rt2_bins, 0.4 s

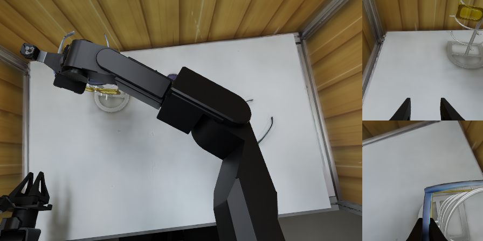R 513 179 281, 15 58 -80, 95 -30 -4, 6. L 260 320 198, 94 -4 -34, -4 -100 0, 27. Camera 268 -98 833, 17 -2 -99, -11 -99 0

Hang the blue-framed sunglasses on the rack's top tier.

0 131 128 116 128 128 128 255 128 128 128 128 128 128 185
